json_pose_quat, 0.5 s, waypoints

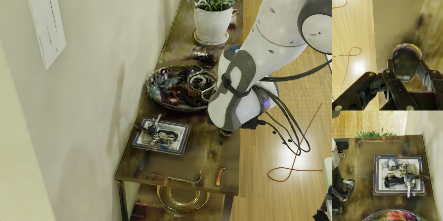R 407 -425 22, -1 -30 -95, 100 0 -1, 40. Camera 448 501 803, 13 -77 -62, -99 -17 0
{"arm": {"position": [0.407, -0.425, 0.022], "rotation": [0.103, 0.699, 0.698, -0.114], "gripper": 0.040}}

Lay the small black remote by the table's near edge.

{"arm": {"position": [0.414, -0.432, 0.016], "rotation": [0.113, 0.698, 0.699, -0.107], "gripper": 0.000}}
